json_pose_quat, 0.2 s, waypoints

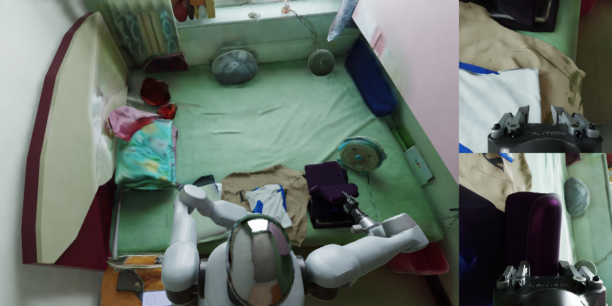R 415 -563 166, 89 24 -39, 41 -5 91, 42. L 259 -207 65, 10 -50 -86, -98 -20 0, 37. Camera -23 49 1462, 49 1 -87, -2 -100 -2
{"right": {"position": [0.415, -0.563, 0.166], "rotation": [0.301, 0.557, 0.618, 0.465], "gripper": 0.042}, "left": {"position": [0.259, -0.207, 0.065], "rotation": [0.167, 0.749, -0.609, 0.204], "gripper": 0.037}}

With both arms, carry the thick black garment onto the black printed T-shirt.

{"right": {"position": [0.405, -0.566, 0.160], "rotation": [0.300, 0.558, 0.623, 0.459], "gripper": 0.040}, "left": {"rotation": [0.169, 0.746, -0.610, 0.208], "gripper": 0.035}}
